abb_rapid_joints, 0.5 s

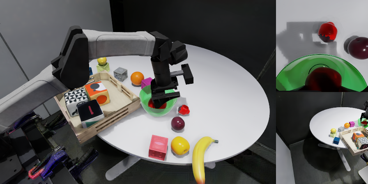R joints -20 157 147 -67 7 29, 498 -186 56, 16 -20 -97, -77 -63 0, 65. Camera 126 -430 484, 55 52 -65, 68 -73 0
MoveAbsJ [-20.4,157.2,147.1,-67.1,7.4,29.4], vmax, fine, tool0;
g_MoveTo 64.7;

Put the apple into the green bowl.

MoveAbsJ [-20.4,157.3,147.5,-67.4,7.4,29.4], vmax, fine, tool0;
g_MoveTo 74.0;
